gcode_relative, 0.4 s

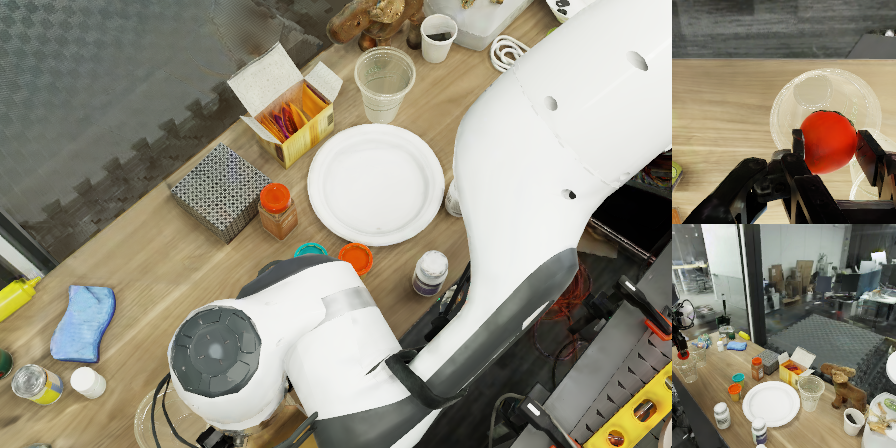R 443 389 152, 0 -1 -100, 0 100 -1, 37. Camera 289 415 989, 29 -29 -91, -71 -71 0

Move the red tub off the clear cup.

G91 G1 X-0.4 Y0.6 Z-40.9 A0.0 B0.0 C0.0 S0.4
